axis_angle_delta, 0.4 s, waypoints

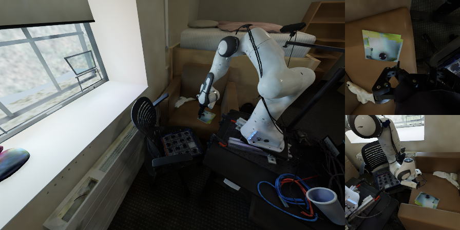R 425 -258 -180, -1 -2 -100, -11 99 -2, 79. Camera 117 684 618, 44 -63 -65, -82 -57 0

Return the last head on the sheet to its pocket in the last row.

position: 2.2 -12.9 -5.2; rotation: 0.62 -0.31 0.71 1.4; gripper: 7.9
